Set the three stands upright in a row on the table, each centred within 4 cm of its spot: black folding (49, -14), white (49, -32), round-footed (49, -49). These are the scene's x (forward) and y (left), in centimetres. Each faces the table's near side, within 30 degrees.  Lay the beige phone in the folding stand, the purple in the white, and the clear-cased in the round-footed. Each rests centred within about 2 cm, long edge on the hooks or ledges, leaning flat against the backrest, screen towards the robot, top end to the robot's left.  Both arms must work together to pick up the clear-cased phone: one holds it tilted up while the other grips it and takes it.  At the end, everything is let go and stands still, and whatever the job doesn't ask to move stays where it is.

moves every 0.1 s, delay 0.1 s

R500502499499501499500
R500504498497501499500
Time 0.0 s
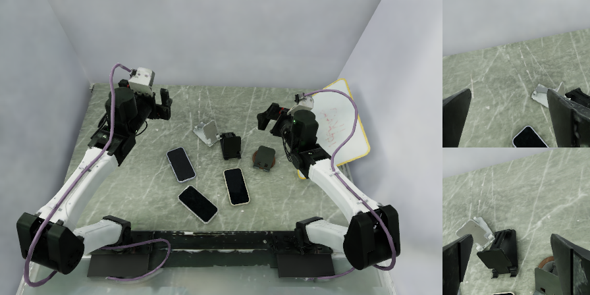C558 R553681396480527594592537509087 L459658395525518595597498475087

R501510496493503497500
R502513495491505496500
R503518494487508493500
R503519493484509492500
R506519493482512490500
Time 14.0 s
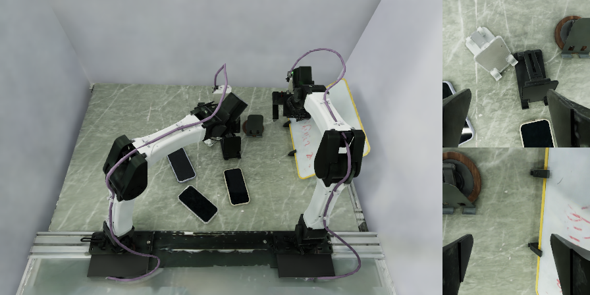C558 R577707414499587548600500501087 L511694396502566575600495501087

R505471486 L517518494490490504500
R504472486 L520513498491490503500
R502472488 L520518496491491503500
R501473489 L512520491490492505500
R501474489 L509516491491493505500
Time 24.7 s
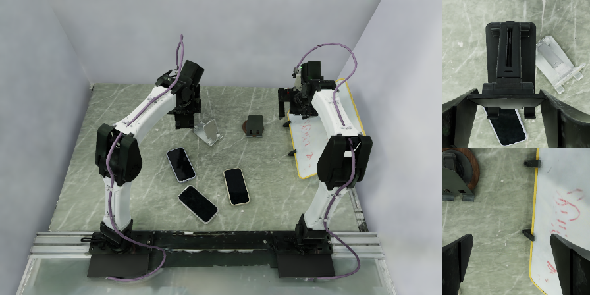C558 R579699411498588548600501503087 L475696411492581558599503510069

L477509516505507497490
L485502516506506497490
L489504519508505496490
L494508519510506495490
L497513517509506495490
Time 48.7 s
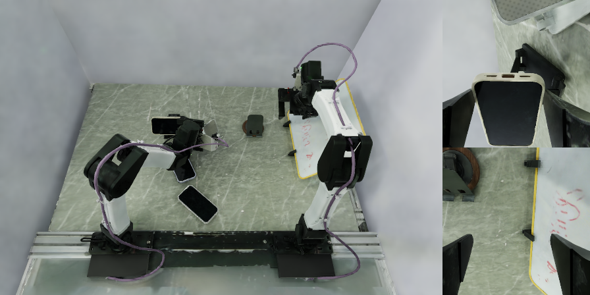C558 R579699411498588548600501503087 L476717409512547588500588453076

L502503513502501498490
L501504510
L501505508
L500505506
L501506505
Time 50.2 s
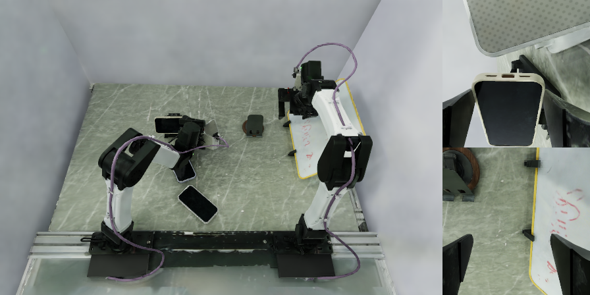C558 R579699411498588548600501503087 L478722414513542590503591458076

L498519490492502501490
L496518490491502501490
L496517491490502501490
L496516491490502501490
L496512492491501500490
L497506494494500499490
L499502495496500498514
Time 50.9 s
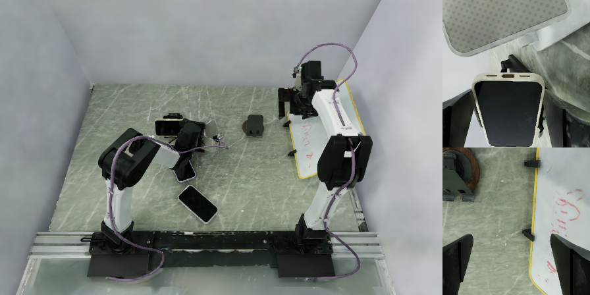C558 R579699411498588548600501503087 L477726412513548587500588452076

L500499496498501498511
L500499495498501498511
L500499495497500498500
L500499495497500498500
L500499495498500498500
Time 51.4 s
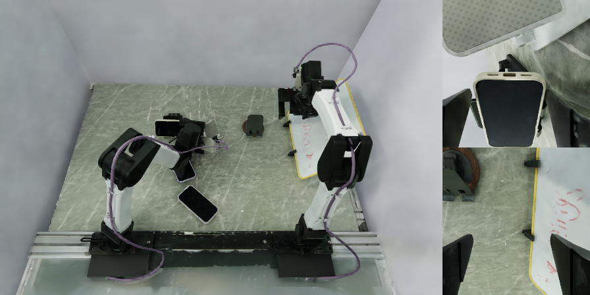C558 R579699411498588548600501503087 L477726412513548587500587452086

L500499495498500498500
L500499495497500498500
L500499495497500498500
L500500495
L500503496
L501505497
L500504498
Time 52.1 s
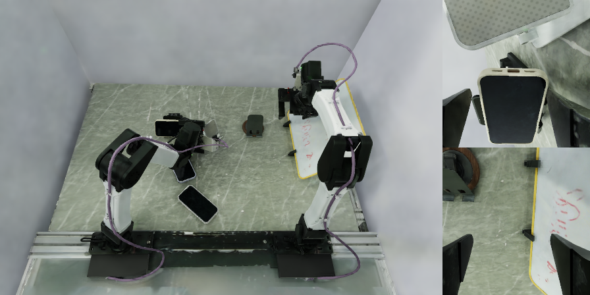C558 R579699411498588548600501503087 L477725411513549586502587450086

L500503498
L500503498
L500502499
L499502499
L499502499
L499502499
L499502499
hold
L499502499
L499502499
hold
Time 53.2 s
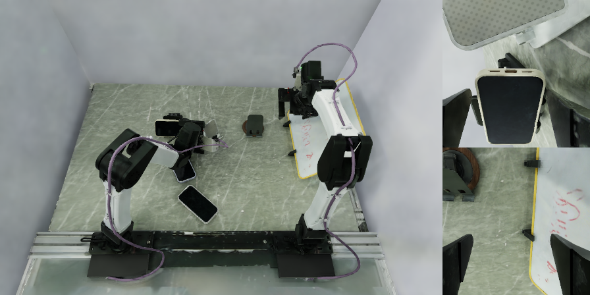C558 R579699411498588548600501503087 L477726411514550586502586450086

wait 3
R494501500500499500500 L501496497
R488501500501497500500 L500493494
R477502500501495500500 L501484486
R468503500502493500500 L501476479
R456505501503490501500 L501473475499502501500
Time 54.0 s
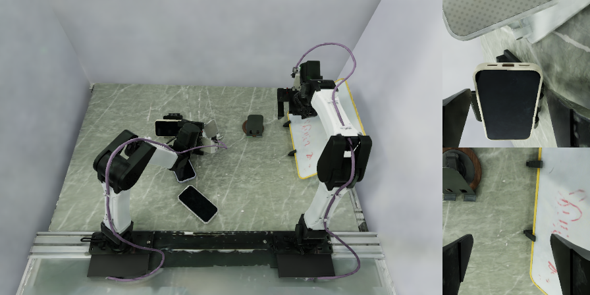C558 R577699411497588548600501505087 L476724409514550585501586449086

R452506501503489501500 L501476473497503503500
R459505501503490501500 L497485477496502504500
R459505501504491502500 L495498477492504507500
R457506501504490502500 L495508477489507510500
R453508501503489502500 L496512475487510512500
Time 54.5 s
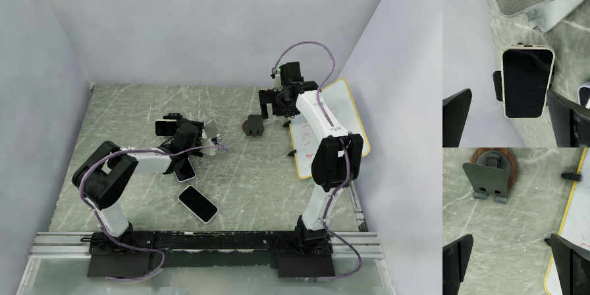C558 R561700411490586550598501519087 L477714401517551585499586449086

R463506501503492502500 L498511481489509510500
R462507502502491502500 L499510480489510510500
R461510503502491502500 L499511479489511510500
R454512503502490502500 L499510476488512511500
R460513504501491502500 L499508481490510509500
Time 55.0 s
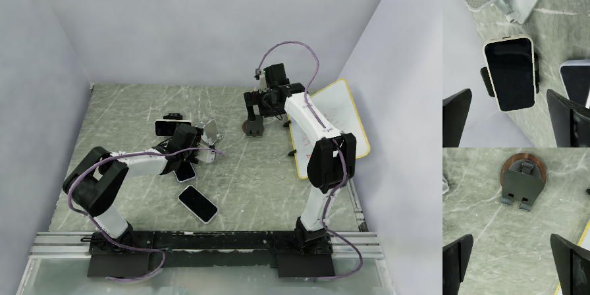C558 R547699410482584552595501530087 L476715395520561577486579440086

R458514505501491502500 L499509480490510510500
R458511507502491502500 L499510479488511511500
R451508508503489502500 L499509476487513511500
R458505508504491502500 L500505482490511509500
R456504508504490502500 L501503482491511508500
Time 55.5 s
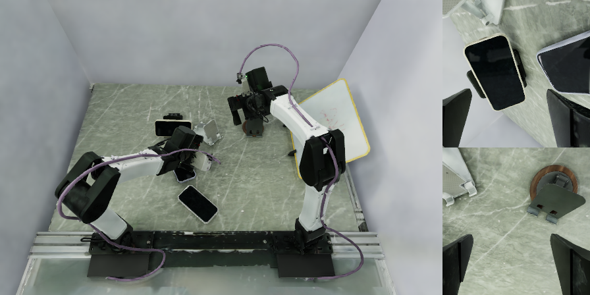C558 R532703409476583550591502541087 L474718388521572567472570434086

R457506507504490502500 L502502482490512509500
R451506509504488502500 L502502480489513510500
R459507507503490502500 L503499485491511508500
R457508505503489502500 L504498484491512508500
R456507505503489502500 L503498481490513509500
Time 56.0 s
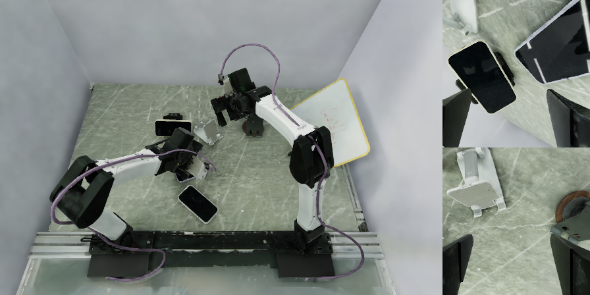C558 R518704410469581549586502552087 L473720382521580556459559431086

R456506507504489502500 L503498480490513509500
R450507506504487502500 L502498476487516510500
R450510504504487502500 L501499472485518512500
R462516504503490501500 L500501468483520514500
R474523504502493501500 L499502464482521515500
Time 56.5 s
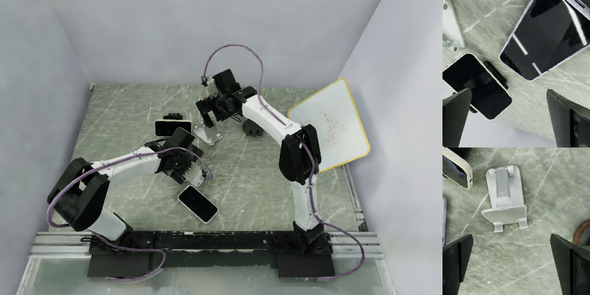C558 R504705410462579548579501561087 L473720375520588543443546431086

R485525504501495501500 L498503462481521515500
R490524505501497501500 L496503461480521516500
R493524502 L495503463480520515500
R495522500 L495505465481518515500
R495520500 L494507471484514513500
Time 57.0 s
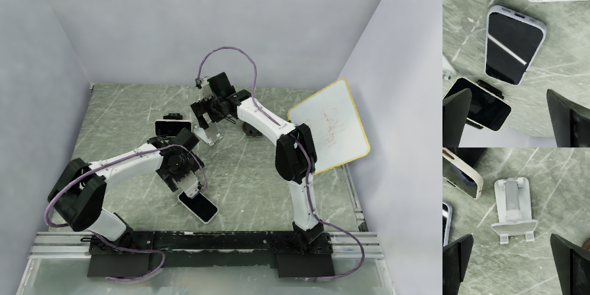C558 R500708411459577548577501564087 L473719364513596523424525440086

R495518500 L494508474485513512500
R496519499 L495506477487511510500
R496519499 L496504480488510509500
R497518498498498498500 L498503483490508507500
R497513498 L497503484490508507500
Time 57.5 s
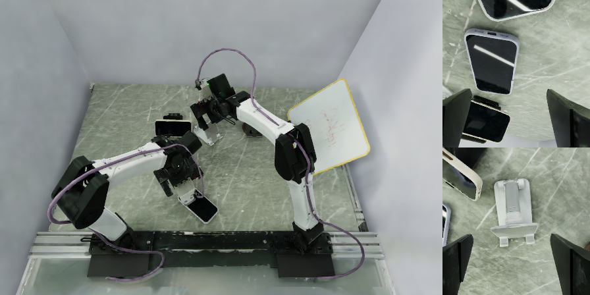C558 R499711412458577548576501565087 L472721358506599512416511447086

R498505498 L497503484490508507500
R498498499 L498502485490507507500
R498496499 L498502486491507507500
R499496500 L498502487491506507500
R500496500 L497502488492505506500
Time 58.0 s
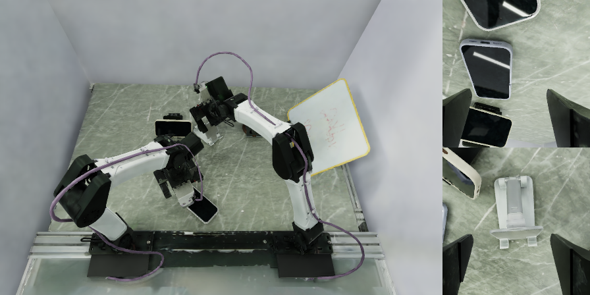C558 R499714411459579546575501566087 L472721355503600507413506451086

R500496500 L498502490493504505500
R500496500 L498502491494503504500
R500496500 L498501492494503504500
R500497500 L498501492494503504500
R500497500 L498501492494503504500
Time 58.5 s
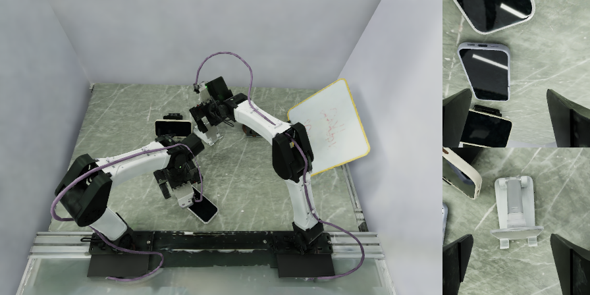C558 R499714411459579546575501566087 L472721355502600505412504453086

R500497500 L498501493495503503500
R500497500 L498501494496502502500
R500497500 L498501496
R500497501
R500497500
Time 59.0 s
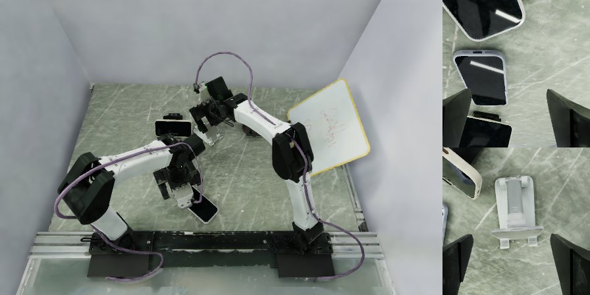C558 R499714411459579546575501566087 L471721353499600500411499455086

R500497501
R501497501
R500497500
R500497500
R500497500
R500497501
R500497501
R500497500
R500497500
R500497501
R500498501
R500497501
R500497501
R500497501
R500498501
R500498501
R502498502501499501500
R504497504
R505496505501497501500
R505495505501495501500
R503495504501494501500
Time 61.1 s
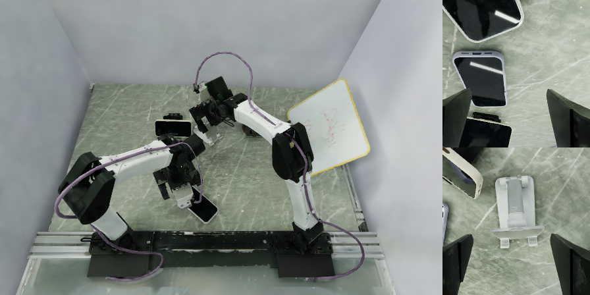C558 R499714411458579546575501567087 L471722352499600500411499455086

R504495505500494501500
R504500504500496500500
R503505502500497500500
R503512501
R503515500
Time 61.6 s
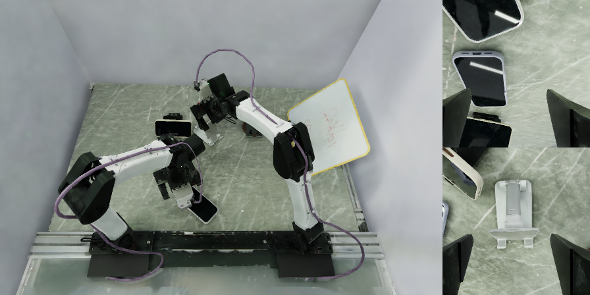C558 R499711412456577545572501569087 L471722352499600500411499455086

R503518500
R503522500
R504526499
R504527499
R503528499
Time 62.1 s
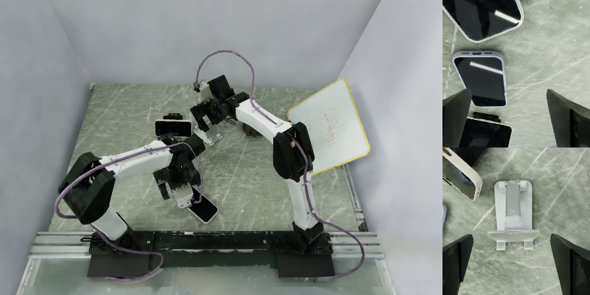C558 R499713413456577545572500570087 L471722352499600500411499455086

R503529500
R503526500
R503526500
R503526500
R504529499498498499500
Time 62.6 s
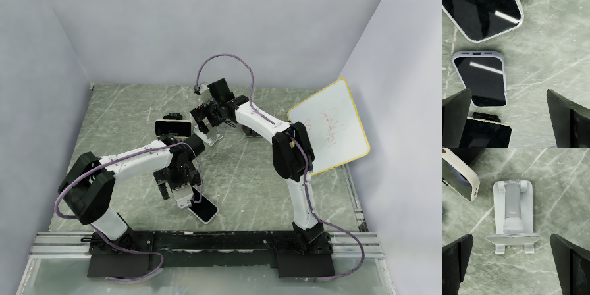C558 R499716413455577546572500570087 L471722352499600500411499455086

R504531498497498499500
R504533498497498498500
R504531498497499498500
R505530498497499498500
R506530498496499498500
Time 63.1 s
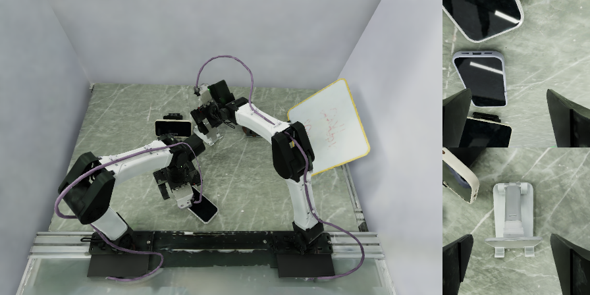C558 R498717413454576547571500570087 L471722352499600500411499455086

R506530497496499498500
R505529497496499498500
R506529497496499498500
R505526497496499498500
R504521499497499498500
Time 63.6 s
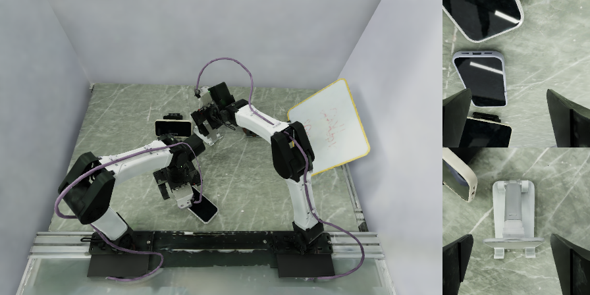C558 R499721412454576546571501570087 L471722352499600500411499455086

R502513500
R500504500
R499498500
R499496500
R499497500
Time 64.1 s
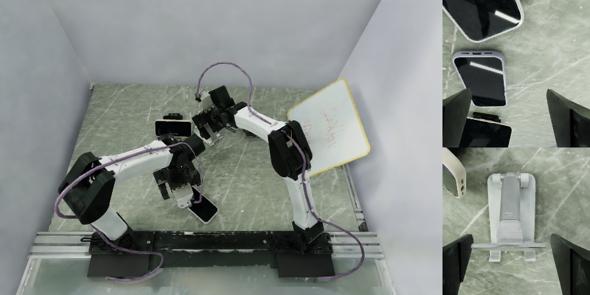C558 R500726412455578543571501571087 L471722352499600500411499455086

R499497500
R500497500
R500497500
R500497500
R499497500
R500497500
R500497500
R500497500
R500497500
R500497500
R500498500
R500498500
R500498500
R500498500500501500460
R500498500500501500460
R501498500500501500460
R501498501500501500460
R501498501500501500460
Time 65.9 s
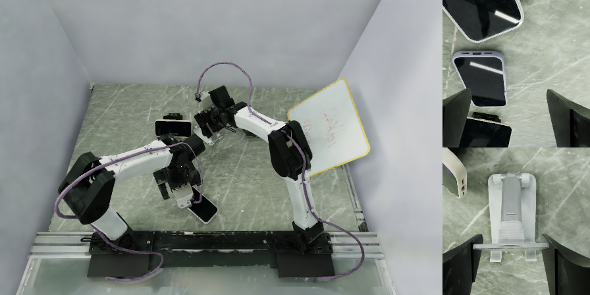C558 R500726412455578543570502571064 L471722352499600500411499455086

R501498501500501500460
R501493501
R500488501
R500475500
R500462501
R499461505502507501490
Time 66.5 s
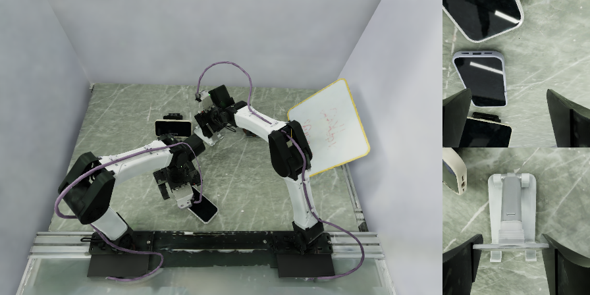C558 R501725411456580542571502571064 L471722352499600500411499455086

R498464508503514502490
R500474510503521502490
R503479511503526502490
R501479513504528502490
R500480514505530502490
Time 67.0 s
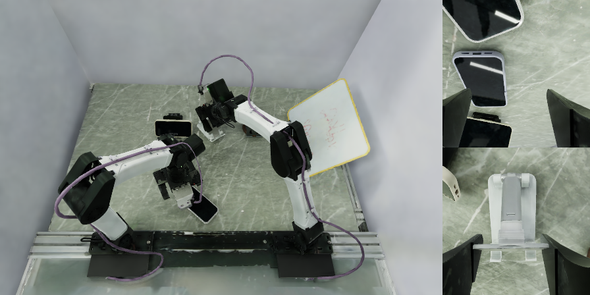C558 R503719414466581548582501557064 L471722352499600500411499455086

R501482516505530502490
R502489516504531502490
R504497514502530501490
R505505513500528499490
R506513510499526498490
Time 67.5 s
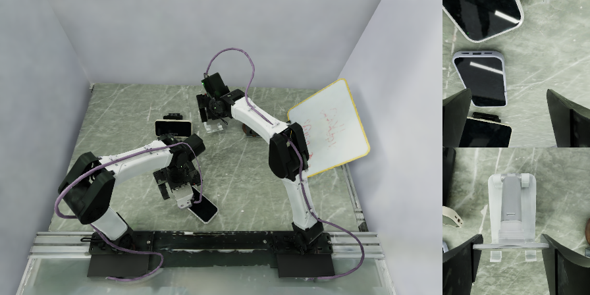C558 R503711419482577561596502527064 L471722352499600500411499455086

R506516508499523498490
R505522505500517498490
R503525503501511498490
R500525503501507498490
R499525503501504498490
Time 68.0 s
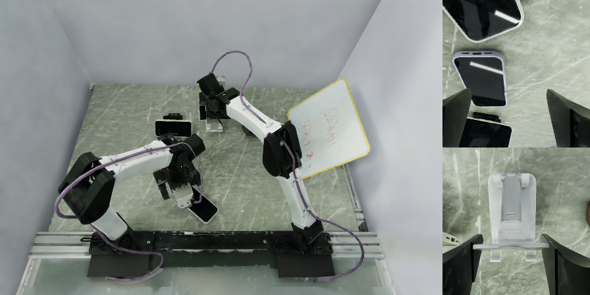C558 R505714420495579562600502506064 L471722352499600500411499455086

R498525503501503498490
R497526503501502498490
R497527503501502498490
R497527503
R497525503
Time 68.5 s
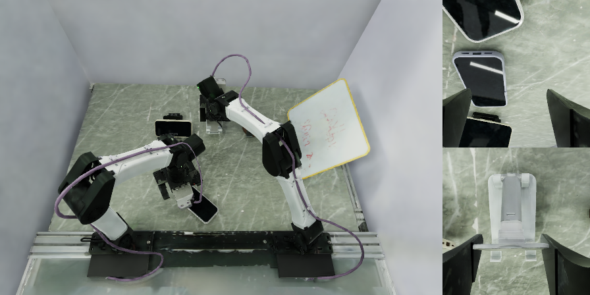C558 R505718420496579562600502504064 L471722352499600500411499455086

R498524503
R498524503
R498522502
R498520502
R498517502
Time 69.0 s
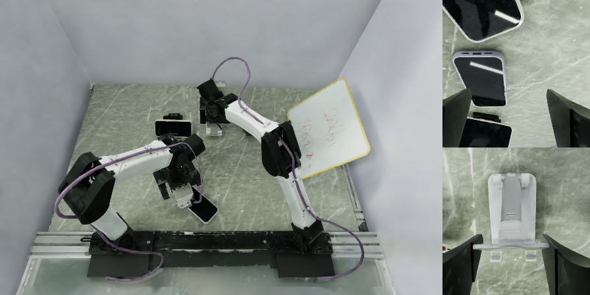C558 R505721420496579561600502504064 L471722352499600500411499455086

R498516502
R498517502
R498517502
R498516501
R500512500
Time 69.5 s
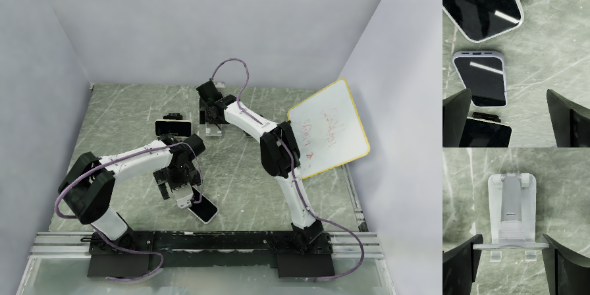C558 R505723421497578562600501503064 L471722352499600500411499455086

R501504500
R501497502
R501497502
R501497502
R501498501501500500524
